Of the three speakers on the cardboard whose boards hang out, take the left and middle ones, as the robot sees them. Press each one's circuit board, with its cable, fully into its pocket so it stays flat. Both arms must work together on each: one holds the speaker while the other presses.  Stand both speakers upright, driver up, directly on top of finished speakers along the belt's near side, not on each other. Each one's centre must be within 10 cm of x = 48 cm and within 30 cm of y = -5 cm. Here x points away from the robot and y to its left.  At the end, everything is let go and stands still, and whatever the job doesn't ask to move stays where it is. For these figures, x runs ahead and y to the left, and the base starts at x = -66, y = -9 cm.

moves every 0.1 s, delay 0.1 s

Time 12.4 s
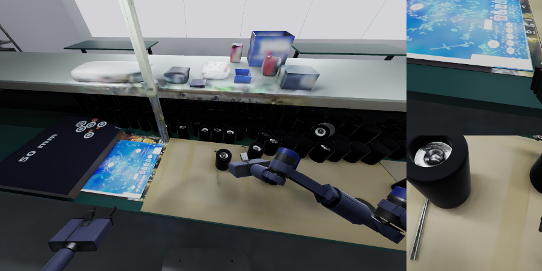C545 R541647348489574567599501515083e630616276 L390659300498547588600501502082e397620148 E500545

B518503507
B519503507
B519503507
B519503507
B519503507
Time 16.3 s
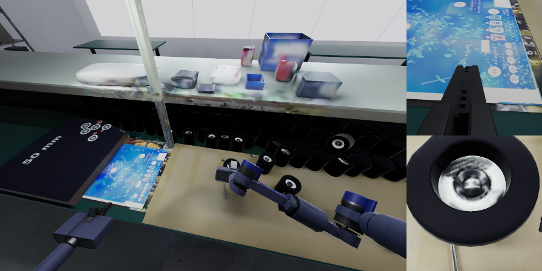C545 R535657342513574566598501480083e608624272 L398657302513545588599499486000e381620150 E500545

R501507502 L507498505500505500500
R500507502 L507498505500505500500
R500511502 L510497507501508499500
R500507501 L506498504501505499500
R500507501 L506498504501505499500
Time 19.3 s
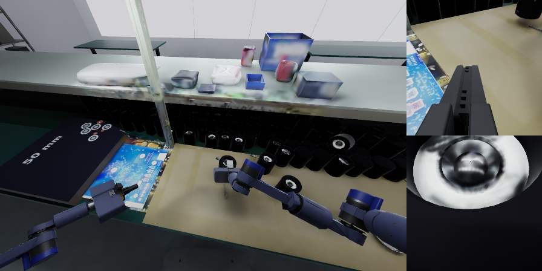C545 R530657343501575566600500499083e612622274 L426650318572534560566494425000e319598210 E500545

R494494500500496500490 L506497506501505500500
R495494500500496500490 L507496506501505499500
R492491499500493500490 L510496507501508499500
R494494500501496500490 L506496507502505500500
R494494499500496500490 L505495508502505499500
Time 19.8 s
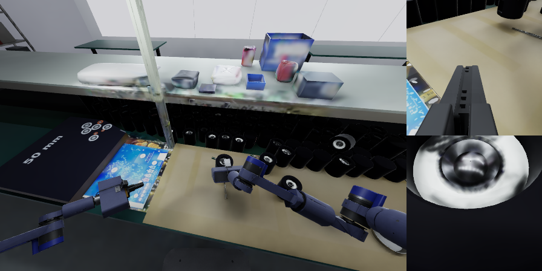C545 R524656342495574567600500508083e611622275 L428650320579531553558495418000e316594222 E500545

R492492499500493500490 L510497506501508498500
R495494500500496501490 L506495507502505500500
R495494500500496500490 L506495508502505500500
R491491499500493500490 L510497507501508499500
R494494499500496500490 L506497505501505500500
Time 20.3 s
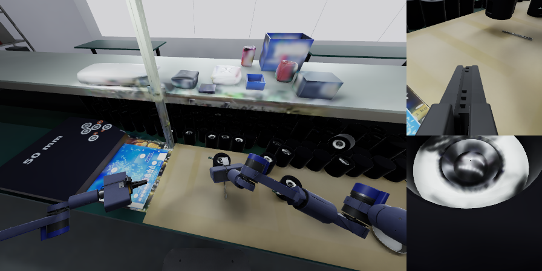C545 R523651342488575565598500517083e613618277 L434648323585529544548494412000e317589233 E500545

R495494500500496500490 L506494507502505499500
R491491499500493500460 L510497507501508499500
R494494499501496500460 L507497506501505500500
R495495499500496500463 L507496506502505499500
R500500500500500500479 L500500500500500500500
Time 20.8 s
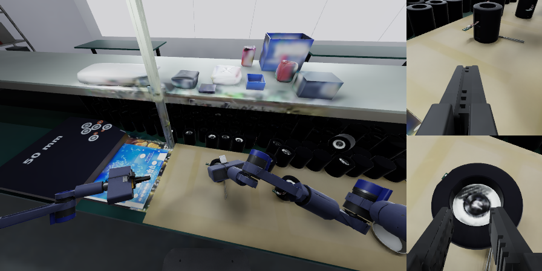C545 R519647342483574564597500526013e614616279 L438646327589527535538496408000e319587242 E500545

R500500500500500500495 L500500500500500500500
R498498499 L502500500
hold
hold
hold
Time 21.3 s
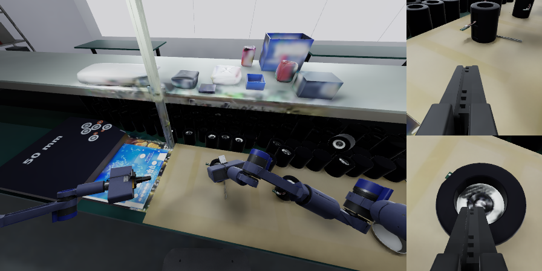C545 R519646342482574564596500527000e614616279 L438647327590527534537496407000e320588243 E500545

R501500499500503500540
R501499498500507500540
R501499498500506500540
R501499498500505500540
R501499498500507501537
R500499498500506501521
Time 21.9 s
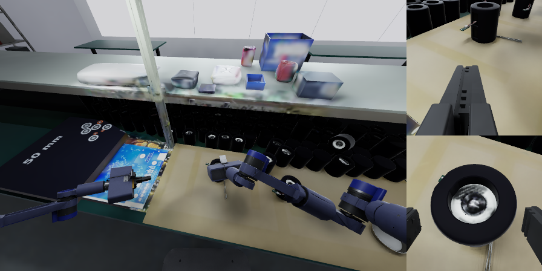C545 R520645341488574566599500517069e611617279 L438647327590527534537496407000e320588243 E500545

R500500499500502500506
hold
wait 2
R500506500
R500512500
R500513500
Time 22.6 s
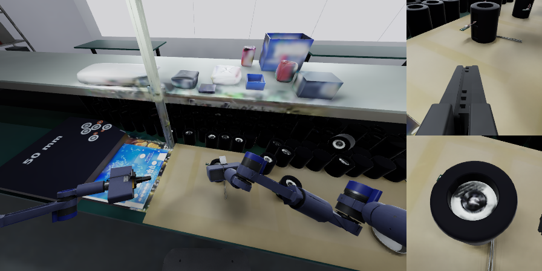C545 R520647341490574567599501514082e609618278 L438647327590527534537496407000e320588243 E500545

R500513500
R500514500
R500514500
R500513500
R500513501
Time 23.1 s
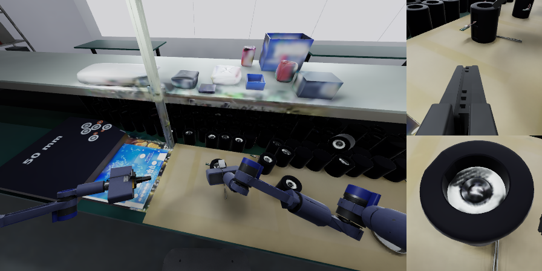C545 R519654341490574567599501514082e610620276 L438647327590527534537496407000e320588243 E500545

R500513501
R500513502
R500513502
R500513502
R500514503
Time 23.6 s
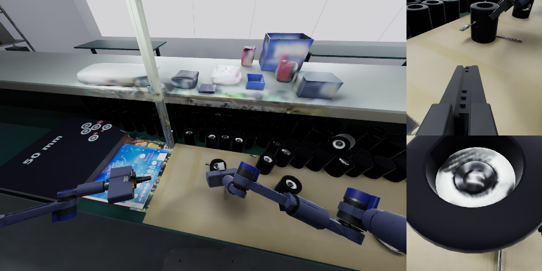C545 R519661342490574567599501514082e610622274 L438647327590527534537496407000e320588243 E500545

R499513503
R499510502
R500507503
R500503502500500500460
R500500500500500500460
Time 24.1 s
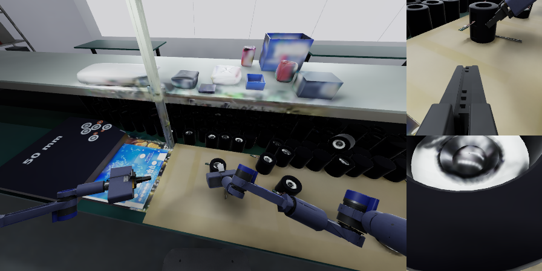C545 R519666344490574567599501514082e610623272 L438647327590527534537496407000e320588243 E500545

R499500500500500500460
hold
R500494500
R500488500
R498487499500498500490
R495487499500496500490
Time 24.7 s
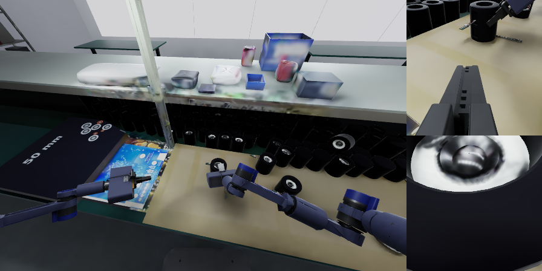C545 R519664343490575566599500515082e610622274 L438647327590527534537496407000e320588244 E500545

R495487500500495500490 L505499503500502500500
R495487500500495500490 L509497506501504499500
R495487499500495500490 L511496507501505499500
R495487499500495500490 L511497507501505499500
R495487499501496500490 L511496507501505499500
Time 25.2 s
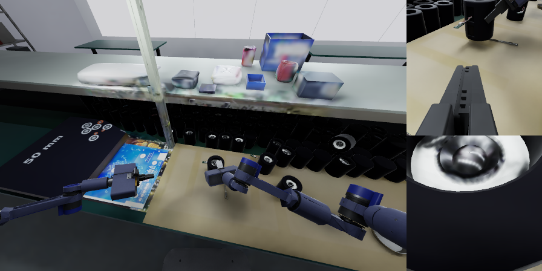C545 R514659341484575564597500524082e609621275 L440647327592526530532496405000e320590246 E500545

R495487499501496500490 L511497507500505500500
R495488499500495500490 L511497508501505500500
R495488500500495501490 L511496507501505499500
R495487499500495501490 L511497507501505499500
R495487499500495500490 L511497507501506499500
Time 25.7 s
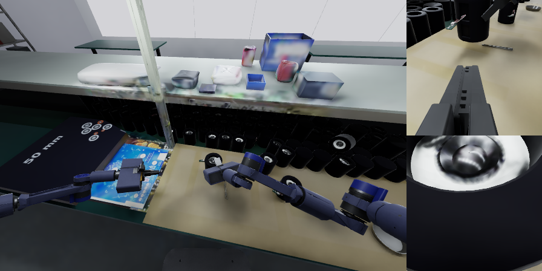C545 R511653340478574563595500532082e611618278 L446645331595524521523497403000e325590255 E500545

R494487499500495500490 L511497507501506499500
R495487499500495500490 L511496507501505499500
R497492500 L507498504
R497494500500498500490 L506499503501502500500
R496492499500497500490 L507498504501503500500
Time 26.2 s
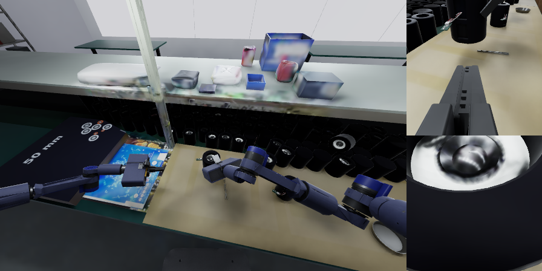C545 R509647340473575561592500540082e611615281 L450644334596523514514498401000e330590263 E500545

R497491500500497500490 L507498504500503500500
R497490500500496500490 L507495504500504499500
R495488499500495500490 L508492505501505499500
R494487499500495500490 L508491505501505499500
R494487499500495500490 L507490505501505499500
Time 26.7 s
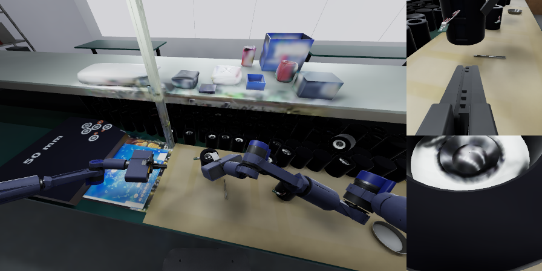C545 R507642339469575559588500547082e612613283 L454641336597521507507499400000e334590268 E500545

R495488499500496501490 L507490504501506499500
R495487499500496501490 L507490504501506499500
R497492500 L505494503
R499498500 L502498501
hold
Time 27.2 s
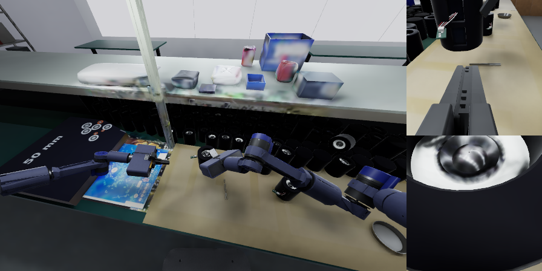C545 R505636339465575556585501552082e612610285 L457637338598520499499500400000e339589275 E500545

hold
L517500507e511502510
L550498518e533505527
L557496518e538505529
L530497507e520503514
L507499500
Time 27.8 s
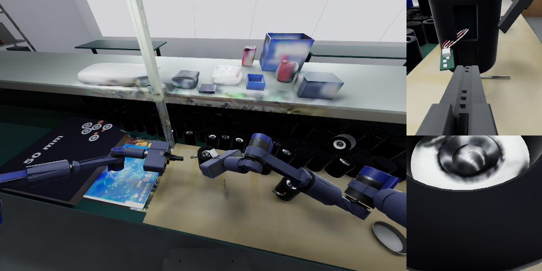C545 R505636339465575557585501552082e612610285 L474636343598520498498500400000e349590282 E500545

hold
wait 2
L504501504499499500500
L509503508498498500500
L507502505
L507501504500499499500
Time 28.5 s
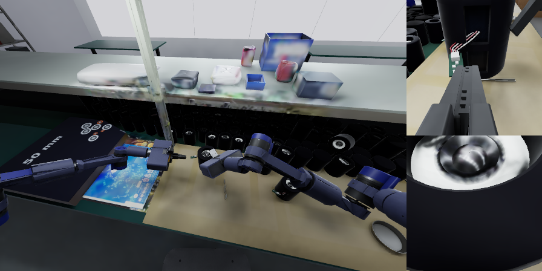C545 R507635340465575557586501552082e614608286 L479635347598520499499499400000e354589286 E500545

L509502507499498499500
L506502504
L507502504500498499500
L510503507499498498500
L506502504
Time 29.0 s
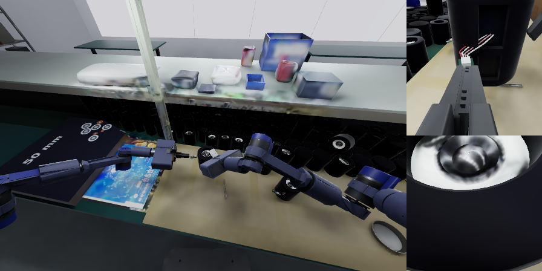C545 R507635340465575557586501552082e614608286 L483636350598519502503497400000e356591287 E500545

L505503502500499500500
L507505501
L506509497
L504511494
L502507496
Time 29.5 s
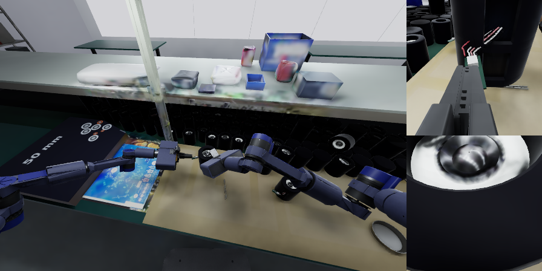C545 R508635341466575557586500551082e614608286 L486639350598518503504497400000e359593287 E500545

L503506495
L504508492
L505508489
L505506488
L503503493
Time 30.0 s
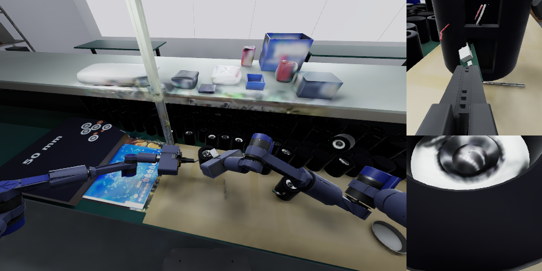C545 R508635340466575557586500552082e614608286 L488643345598518503504497400000e360596286 E500545

L504505496
L506508496
L506511498
L507512500
L505507499
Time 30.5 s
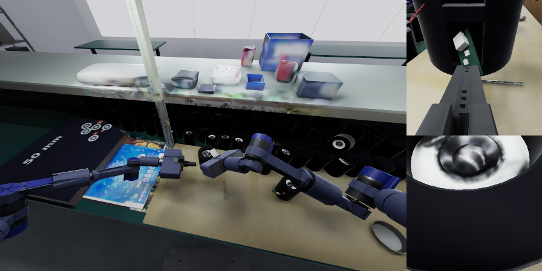C545 R508635340466575557586500552082e614608286 L490647344598518504504497400000e361599285 E500545

L504502500
L506501502
L508501502
L508500501
L505500501
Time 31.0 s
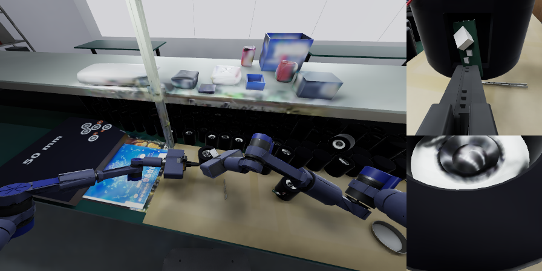C545 R508635341466575557586500552082e614608286 L494648345598518504504497400000e364600286 E500545

L501500500
L494501499
L489501500
L488500502500501500500
L488500503500502500500
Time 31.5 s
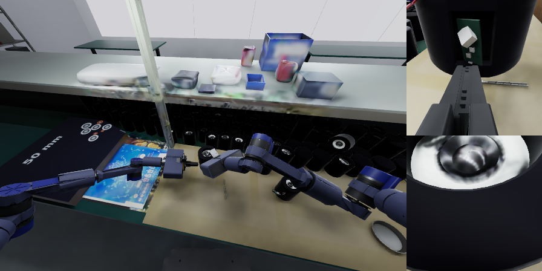C545 R508635340465575557586500552082e614608286 L492648345598517502503497400000e364600286 E500545

L493501502
L494500503500502499500
L492500503500503499500
L492500503500503500500
L492497502
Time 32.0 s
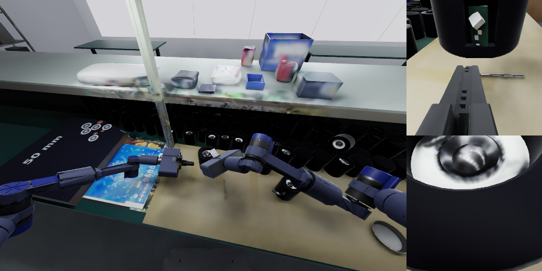C545 R508635340465575557586500552082e614608286 L487649346599517498499497400000e363598286 E500545

L492493502
L491491501
L491490501
L491490501
L491490501
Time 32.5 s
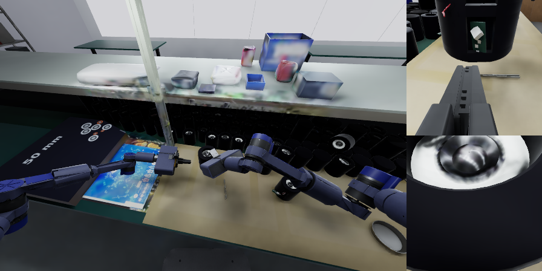C545 R508635340465575557586500552082e614608286 L483645347598517498498497400000e361596287 E500545

L495495500
L498499500
hold
hold
R499498508501500500490e498500501
R496492529503502502490e490501501
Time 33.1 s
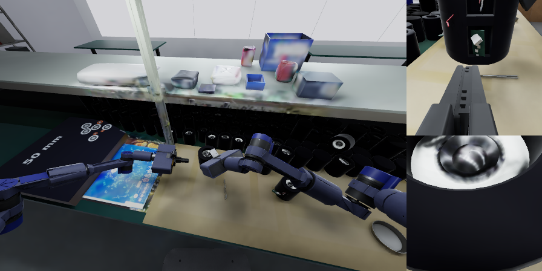C545 R507634341465574557586500552082e613608286 L481643347598517498498497400000e359595286 E500545

R494485554504505503490e480503501
R497484573505508503490e472503502
R503486583504509504490e467502501
R511495584503509503490e465502500
R517507578501509502490e463501499
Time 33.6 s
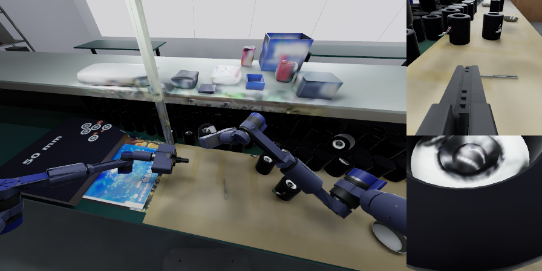C545 R508627376469568567591501542081e601609286 L481643347598517498498497400000e359595286 E500545

R520519565498508501490e464500498
R519529549497506500490e467498498
R514532534496504500490e472498498
R508531519496503500490e479498498
R503519509e487498499
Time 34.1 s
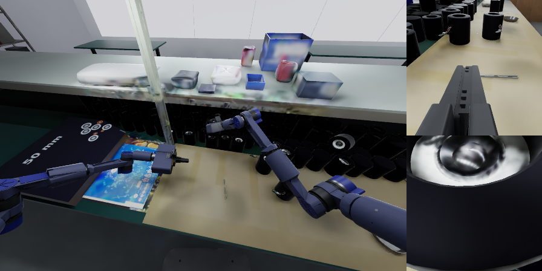C545 R518640404477570567595502531081e585609286 L481643347598517498498497400000e359595286 E500545

R501507503e495499500
hold
hold
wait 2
R500506500
R500512500
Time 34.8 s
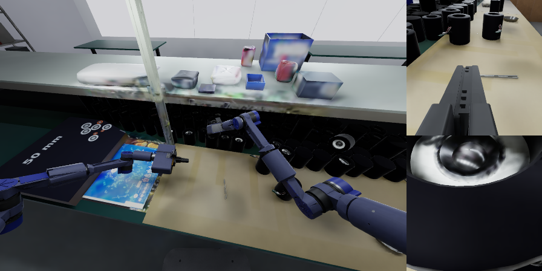C545 R518643406477571567595503530081e582609285 L481643347598517498498497400000e359595286 E500545

R500509499
R499506500
R499507500
R500508499
R500508500
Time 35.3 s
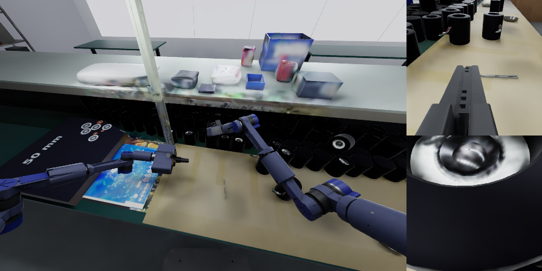C545 R518648406477570567595503530081e582610285 L481643347598517498498497400000e359595286 E500545

R500505500499500500514
hold
hold
hold
hold
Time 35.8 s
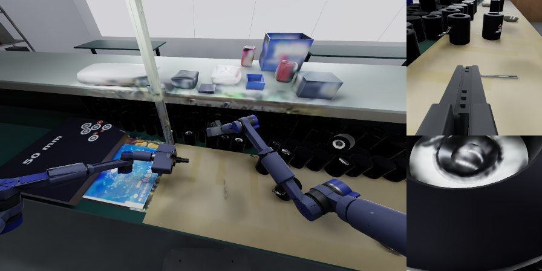C545 R518648406477570567595503530084e582610284 L481643347598517498498497400000e359595286 E500545

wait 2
R501496496
R502491493
R502495495
R502495495
R503491493
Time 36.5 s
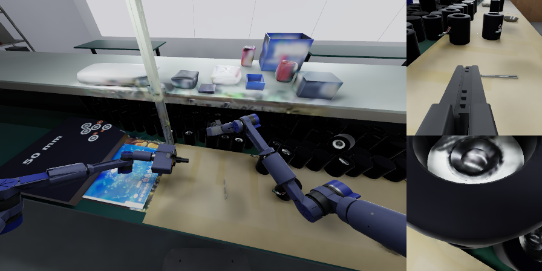C545 R518646404476570567595503530083e583611284 L481643347598517498498497400000e359595286 E500545

R502494496
R502494496
R502491493
R501494496
R502494496
